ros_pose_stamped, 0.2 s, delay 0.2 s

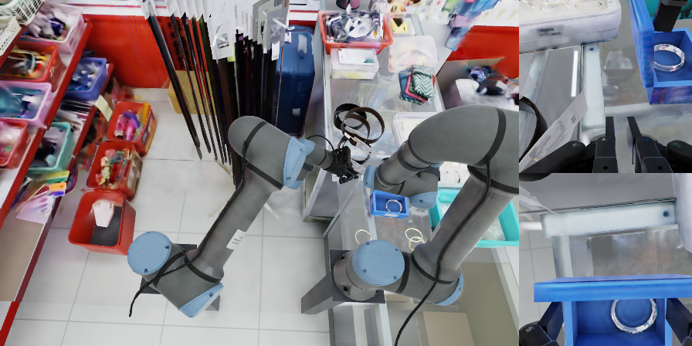R 374 -520 120, 15 -2 -99, -8 -100 1, 87. L 433 -378 87, -3 -81 -58, -100 8 -6, 13. Camera -192 6 1241, 47 1 -88, 4 -100 0
right_pose: {position: {x: 0.3737, y: -0.5203, z: 0.1199}, orientation: {x: 0.997, y: -0.037, z: 0.073, w: 0.006}}
right_gripper: {position: 0.0869}
left_pose: {position: {x: 0.4334, y: -0.3783, z: 0.0871}, orientation: {x: 0.594, y: -0.663, z: 0.328, w: 0.316}}
left_gripper: {position: 0.0132}

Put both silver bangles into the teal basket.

right_pose: {position: {x: 0.3588, y: -0.5190, z: 0.1146}, orientation: {x: 0.998, y: -0.038, z: 0.052, w: 0.001}}
right_gripper: {position: 0.0278}
left_pose: {position: {x: 0.4295, y: -0.3539, z: 0.0994}, orientation: {x: 0.591, y: -0.664, z: 0.329, w: 0.319}}
left_gripper: {position: 0.0809}
